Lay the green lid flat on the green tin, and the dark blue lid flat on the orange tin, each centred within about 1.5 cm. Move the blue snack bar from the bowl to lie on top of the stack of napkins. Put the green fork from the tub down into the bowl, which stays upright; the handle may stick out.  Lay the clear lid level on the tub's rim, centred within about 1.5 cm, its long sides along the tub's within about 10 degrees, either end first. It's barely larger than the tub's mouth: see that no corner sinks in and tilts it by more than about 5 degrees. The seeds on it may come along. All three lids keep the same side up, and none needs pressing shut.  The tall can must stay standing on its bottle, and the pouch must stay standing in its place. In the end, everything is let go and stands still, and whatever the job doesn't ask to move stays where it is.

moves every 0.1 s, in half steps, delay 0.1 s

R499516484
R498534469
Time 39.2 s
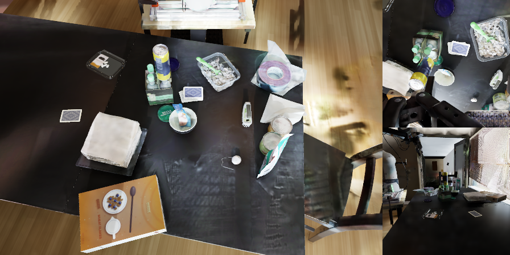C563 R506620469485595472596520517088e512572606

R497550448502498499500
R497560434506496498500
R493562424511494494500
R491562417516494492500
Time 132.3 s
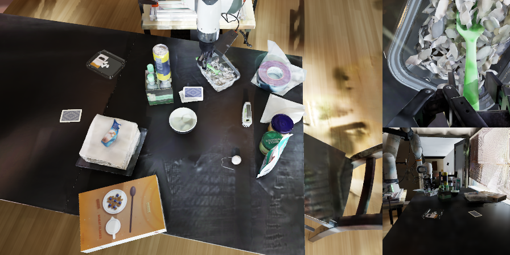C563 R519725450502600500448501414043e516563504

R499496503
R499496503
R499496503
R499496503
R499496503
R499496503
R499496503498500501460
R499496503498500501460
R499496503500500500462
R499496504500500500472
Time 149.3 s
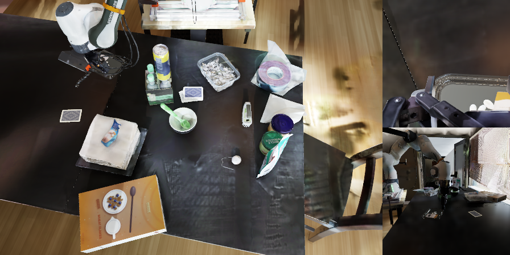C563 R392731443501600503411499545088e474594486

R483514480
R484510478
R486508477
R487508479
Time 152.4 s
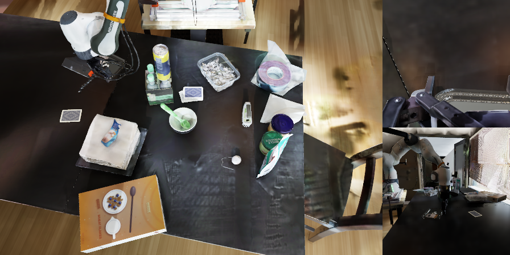C563 R392740441501600501411501545088e472601484

R490518501
R490514501
R489512499
R489510499
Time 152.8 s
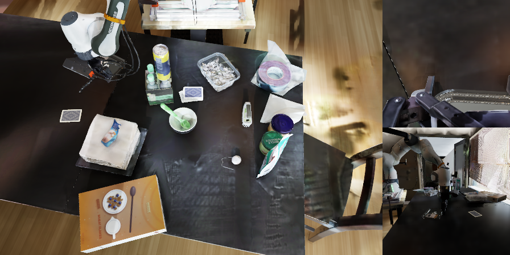C563 R392741442501600501411501545088e472601484

R489510499
R492510501
R494508500
R496504499
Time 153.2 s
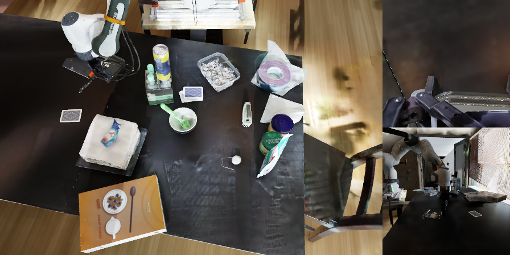C563 R391742442500600500411500545088e471602484

R497504499
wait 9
R504502505
R505500509
R506498513
R508496516
R510496522
R510496530
R510496537499502498500
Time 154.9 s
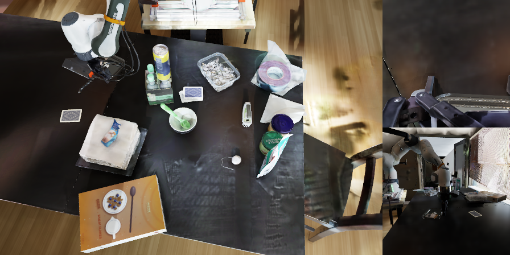C563 R391742441500600500411500545088e471602484

R512496542501504497500
R513496551501506497500
R517496556501506497500
R500500500500500500500
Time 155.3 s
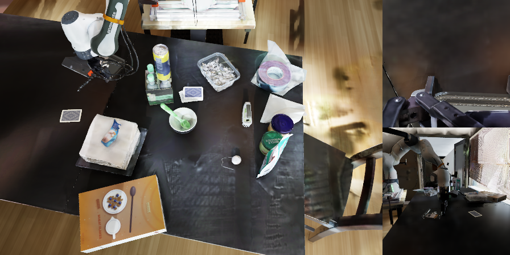C563 R390742443499600499411500546088e471602484

hold
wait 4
R506498498e502500499
R508496493503496497500e506498498
R512494492503496497500e508498497
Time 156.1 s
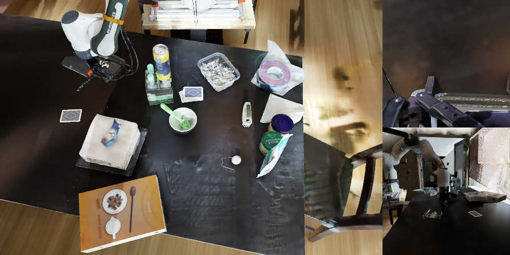C563 R390742442499600498411500546088e471602484

R513494494503496497500e506498498
R509494497
R511494501
R509494501
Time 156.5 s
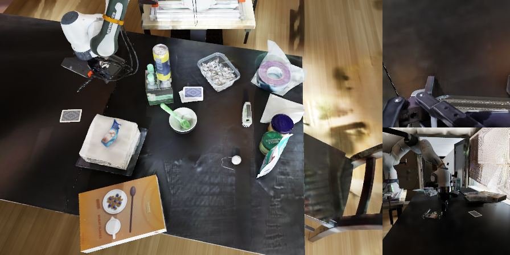C563 R390742441499600498411500546088e471602484

R510494503
R510494503
R510494503
R507494502
R505494503
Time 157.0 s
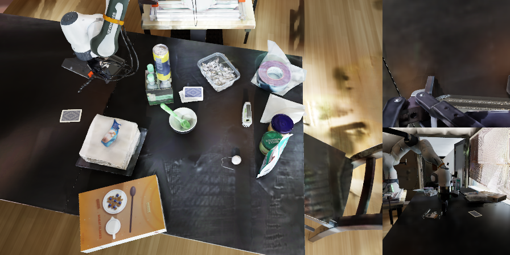C563 R390742441500600499410500544088e471602484

R503494503
R503494503
R501494504
R501494504
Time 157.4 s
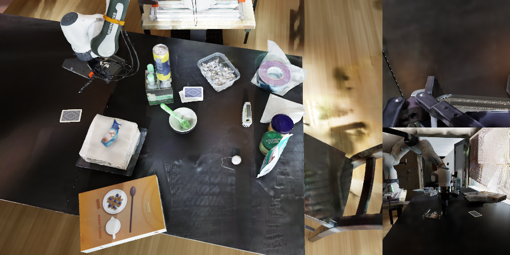C563 R391742441501600500410501544088e471602484

R499494504
R497494505
R497494505
R497494503
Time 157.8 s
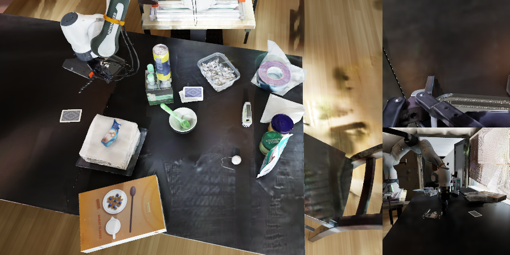C563 R391742441501600500410501544088e471602484

R499496503
R501496502
hold
hold
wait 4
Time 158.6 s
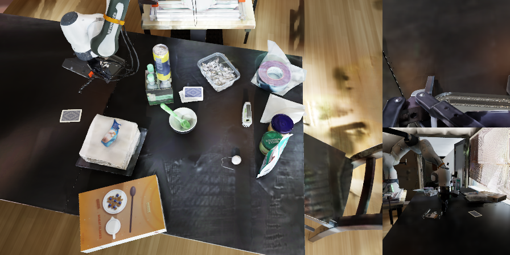C563 R391741441501600500411501545088e472602484

hold
hold
hold
hold
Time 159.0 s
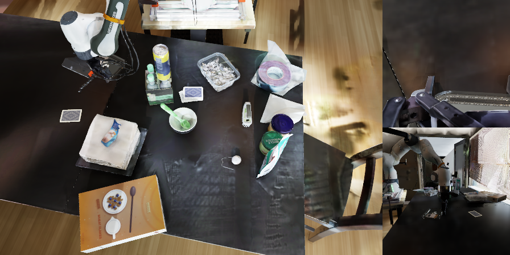C563 R391741442501600500411500545088e472601484

hold
R501502502
R501502504
R504502507
R505502509
R504500511
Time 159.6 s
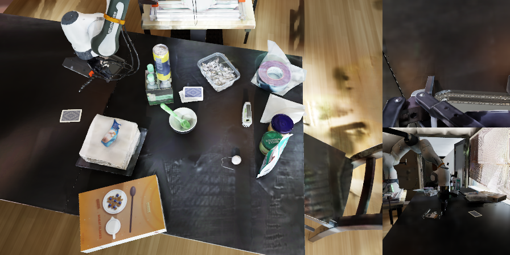C563 R391741443500600500411500545088e472601484

R504500513500502500500
R503498516
R504498518
R503498520498504501500
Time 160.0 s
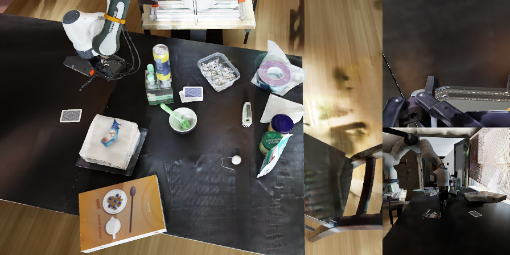C563 R392742445500600501411499546088e472600484

R503498520
R501498523497504499500
R501498523497506499500
R502498525497506499500
